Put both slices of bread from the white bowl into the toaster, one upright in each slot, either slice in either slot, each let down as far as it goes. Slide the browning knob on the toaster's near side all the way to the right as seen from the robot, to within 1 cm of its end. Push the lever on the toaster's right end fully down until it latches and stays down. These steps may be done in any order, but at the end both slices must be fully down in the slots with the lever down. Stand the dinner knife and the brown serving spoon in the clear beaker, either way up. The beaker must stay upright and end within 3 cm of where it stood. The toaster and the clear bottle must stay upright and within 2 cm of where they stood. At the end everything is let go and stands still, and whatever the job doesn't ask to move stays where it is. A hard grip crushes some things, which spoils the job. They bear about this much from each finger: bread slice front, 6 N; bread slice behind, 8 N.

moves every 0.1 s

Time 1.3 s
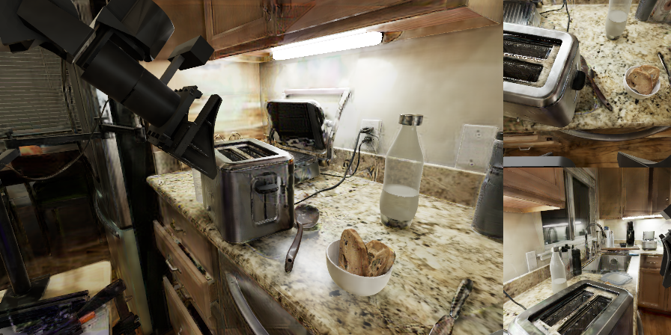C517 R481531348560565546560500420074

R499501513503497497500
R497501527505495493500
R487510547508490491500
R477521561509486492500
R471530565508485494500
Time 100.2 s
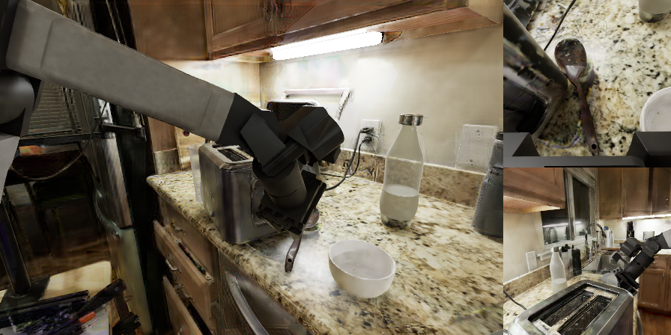C517 R517567353527571565581520445032

R516504526503489489500
R516499527504490488500
R516490527506491487500
R516483526507492487500
R516478525507493487500
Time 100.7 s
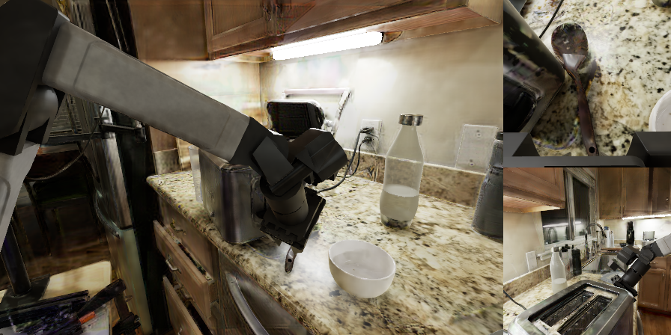C517 R517574353523573564583520448032

R516478524507494487500
R516478523507494487500
R515478523507494488500
R514480521506495489500
R512483516505497491500
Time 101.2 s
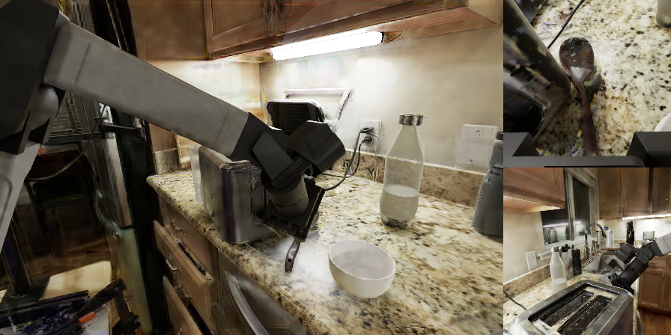C517 R518571357524569568586517452032

R509489508503499493500
R506495501501500496500
R503497499
R500499498
R499500497
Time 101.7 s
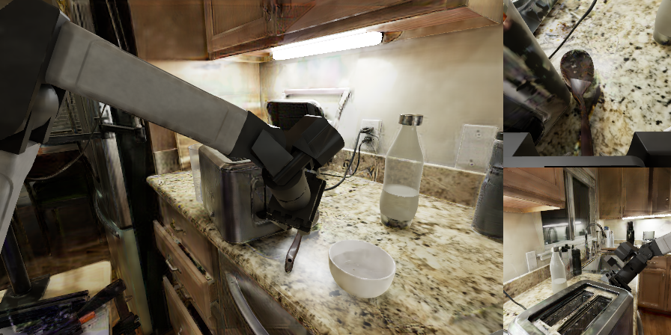C517 R521569360527566570588513454032

R499500497
R499500497
R498500498
R498500498
R498500498
R498500498
R498500498
R498500499
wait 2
R500498499
hold
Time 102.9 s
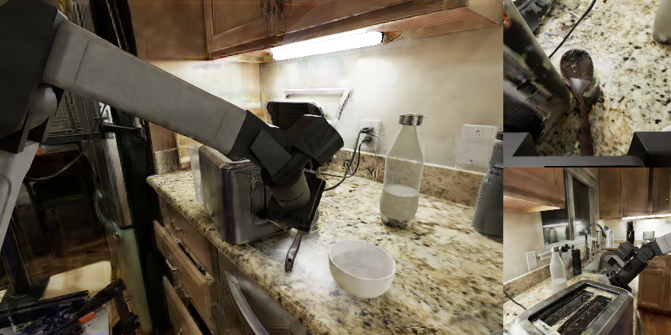C517 R521569360527566570588513454032

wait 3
R503506504500500500500
R507511508501501498500
R509522514
R510532520
R507539520
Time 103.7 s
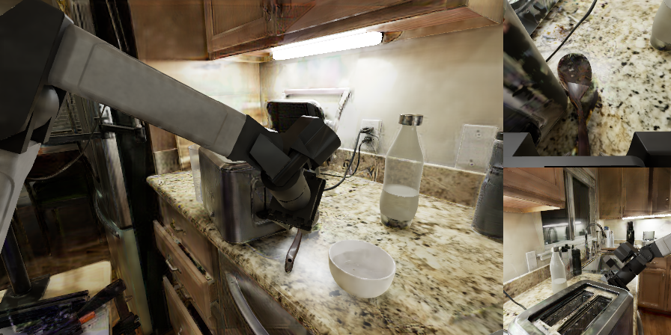C517 R523570363530564570588510454032

R504544517500500503500
R501540510499501505500
R501533506500501505500
R501524505500501503500
R501519505
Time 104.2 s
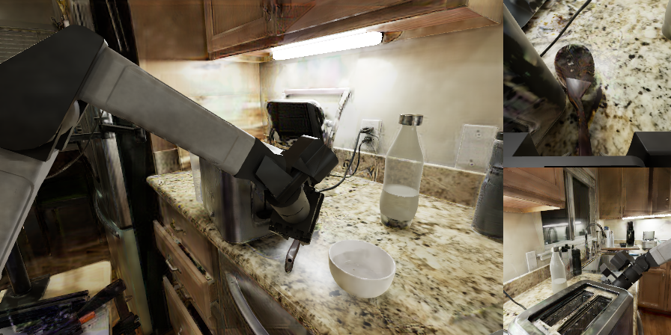C517 R523578365529566570588511454032

R501518504
R500518504500501503500
R499519504500501503500
R499519504500501503500
R499518503500500503500
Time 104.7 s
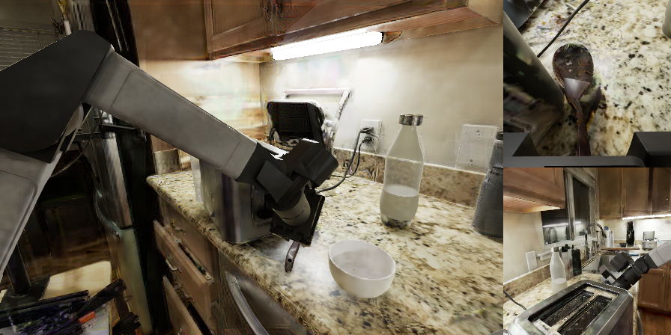C517 R523580365528566570588512453032

R498512502
R500504501
R501498501
R502496501
R501496501
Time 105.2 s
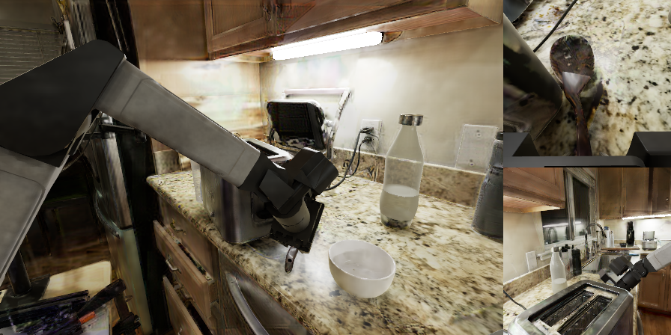C517 R523583366527567569587513453032

R501497501
R500497501
R500497501
R500497501
R500497501
R500497501
R500497501
R500497501
R500498501
R500497500
R500498500
R501498500
R501498500
R501498500500500500479
R501498500500500500479
R503494497500504498490
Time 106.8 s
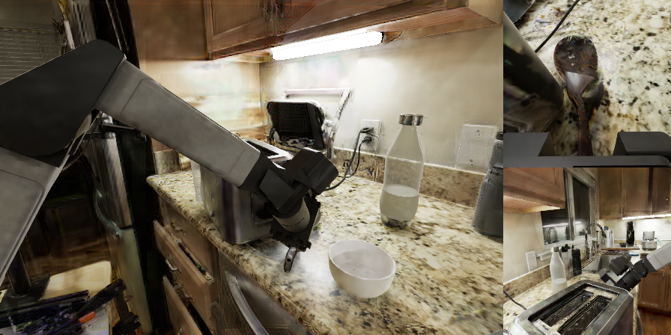C517 R522583366527566570587514453016

R506491495499507497500
R507489490499512497495
R506488486499516496495
R505488483500518496505
R506489482501520496500
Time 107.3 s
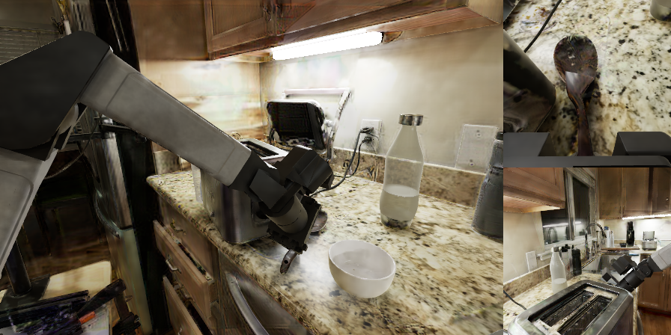C517 R522583363534568565582513444016

R507491483501520496500
R507493482501521496500
R506494483501519497500
R506496484502517497500
R505499486502514498500
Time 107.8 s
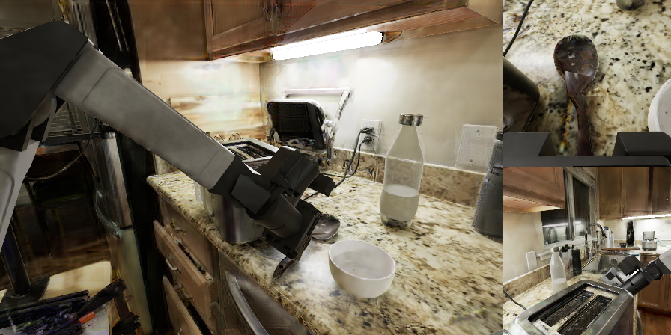C517 R521583358546568557569513429016

R503501489501511498500
R502500491501508498500
R502499492500507498500
R502499492500505499520
R501499493499504499520
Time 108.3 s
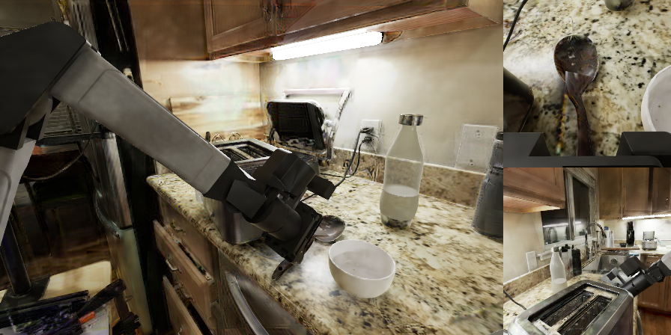C517 R522583357550566556565514425030

R501499493499504499514
R501499494499503499500
R500499495
R501498496
R501498497
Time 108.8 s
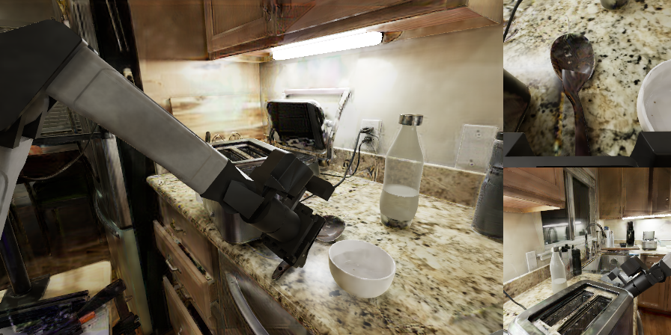C517 R521583356551567554563513424036

R497502496494500506500
R492506495488499513500
R496506499482496517500
R502510504478493518500
R502521508477490519500
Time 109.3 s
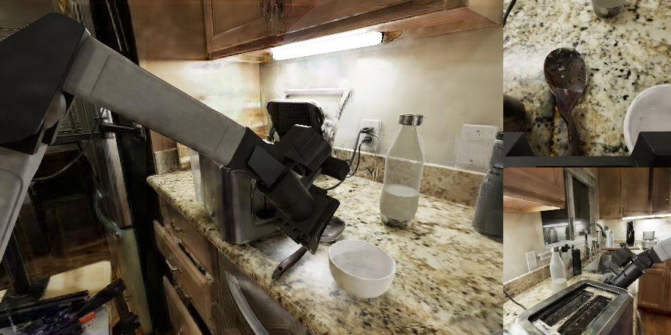C517 R528576357548575546562508422036

R495532508476489521500
R491534505479490520500
R492529504481492517500
R493523502485493514500
R495519503488494511500
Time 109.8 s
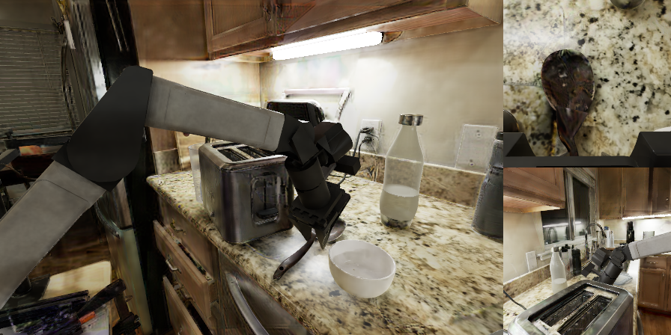C517 R533579363536586536568503426036

R496519504491494509500
R497520506492494507500
R494521504494495507500
R491522502494496506500
R488523500495496507500
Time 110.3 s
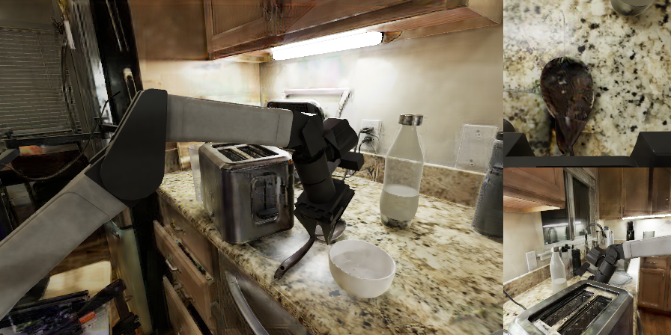C517 R536578364534588534569501428036

R490522501496496506500
R490522501496496506500
R490522501496496506500
R491522501496497506500
R491521500497498506500
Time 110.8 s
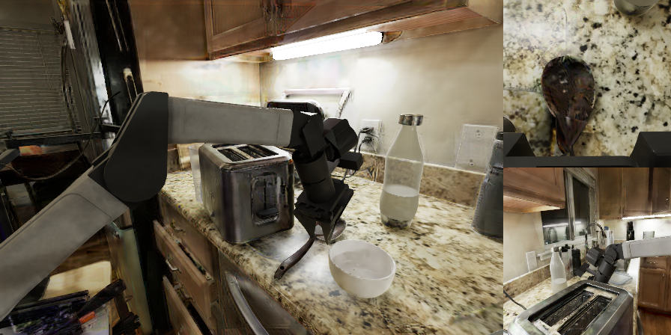C517 R536578365533588533570500429036

R491521500497498505500
R491520499497499505500
R491520498497499505500
R491520498497500505500
R491520499497500505500
R491511498498498505500
R490502498499497506500
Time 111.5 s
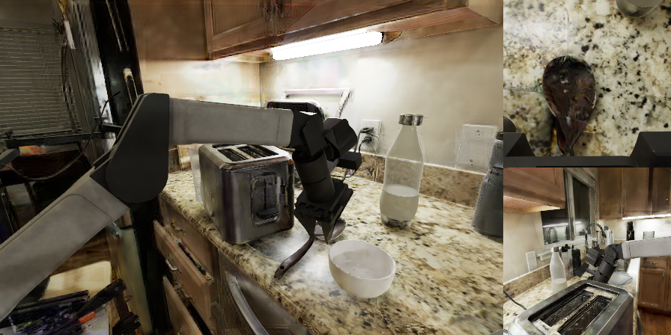C517 R536578365533588533571500430036

R490491497500496506500
R489481496501495506500
R489481502504494504500
R491481509507493502500
R495486509507494500500
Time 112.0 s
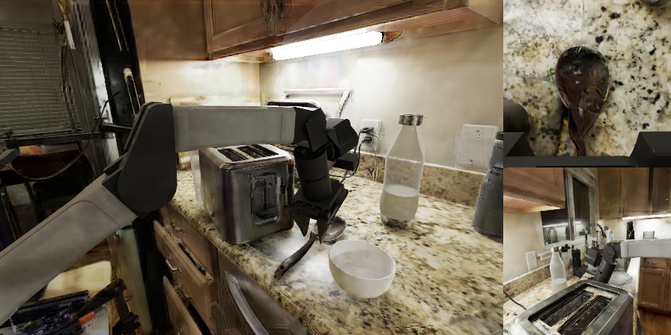C517 R532577365524591535576505435036

R499488507506496498500
R501488505505498497500
R504484505505499496500
R509476507506500494500
R511473508506500493500
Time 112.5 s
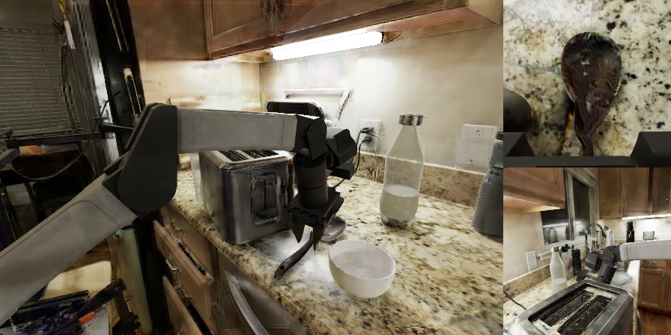C517 R529581365519592535577508437036

R511473507506500492500
R509476507506500493500
R507479505505500494500
R506480504504500495500
R505481502503501496500
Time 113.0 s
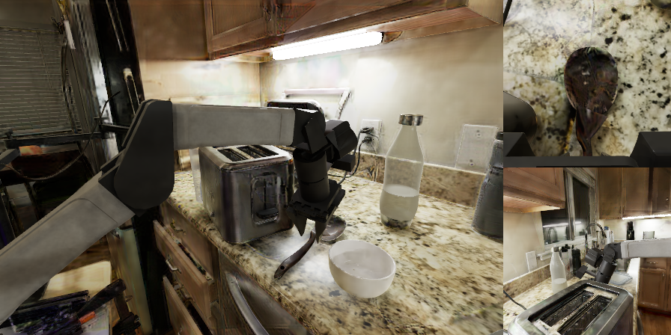C517 R531577367522590538578507437036

R504487501502501497500
R502494500
hold
R500502498
R499504498
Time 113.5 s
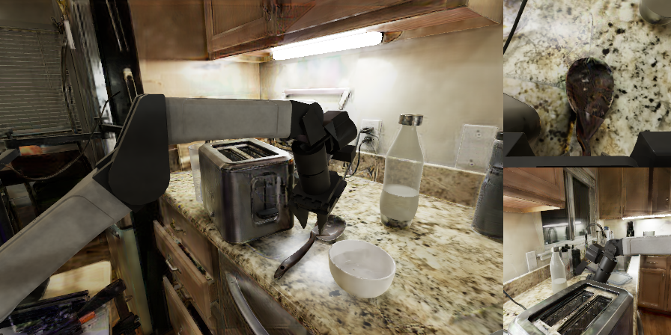C517 R532574367525588540578506437036

R498504498
R498504499
R498503499
R499502499
R499502499
R499502499
R499502499
R499502499
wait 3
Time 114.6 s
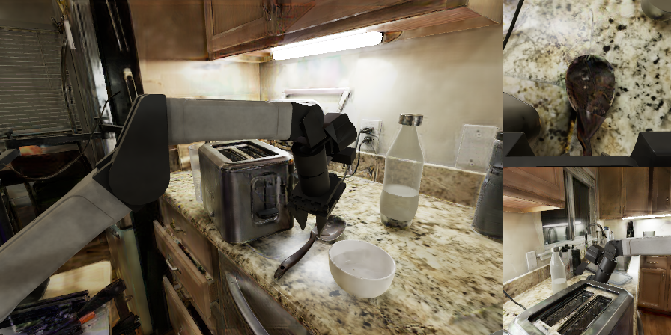C517 R532575367524589539577507437036

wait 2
R503505502500499499500
R506510504501499498500
R507518505
R507524505
R505521505500499499500
R505516504500499499500
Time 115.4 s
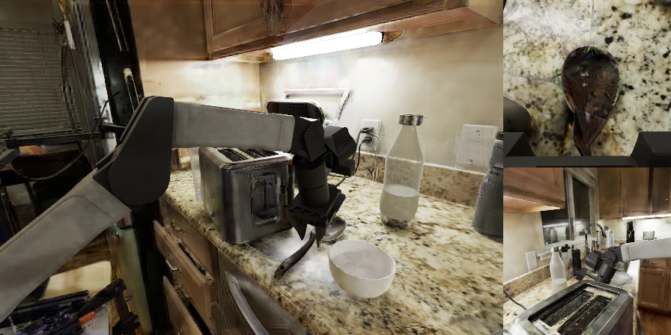C517 R531581367524589539577507437036

R506510505
R505510504
R504510503
R503510503
R502511503
R503510503
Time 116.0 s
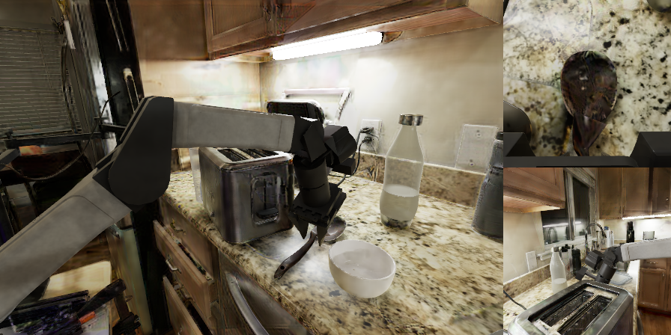C517 R532581368525588540577506437036

R502510502
R502510502
R501508502
R501504502
hold
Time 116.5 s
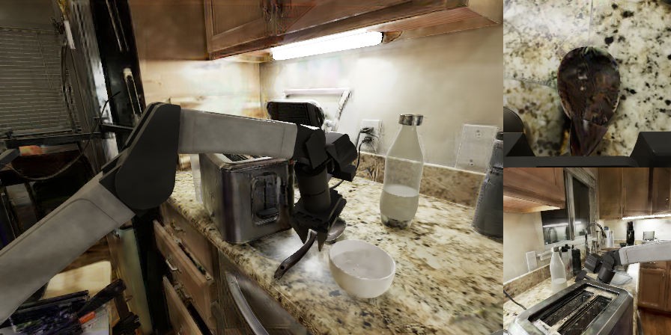C517 R533584368524589539577507437036

R501496501
R501496500
R500498499
R500498499
R500498499
R500498499
R500498499
R500498499
R500498499
R500498499
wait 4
R500498499500500500464
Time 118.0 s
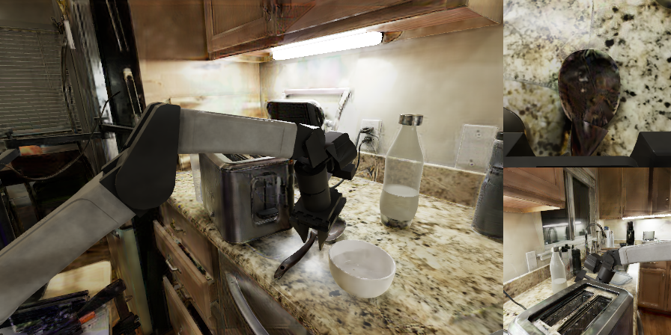C517 R533584368524589539578506438029

R499497500500500500464
R499488498501500499477
R499478496502500498484
R498460493503500496484
R497441492504500494484
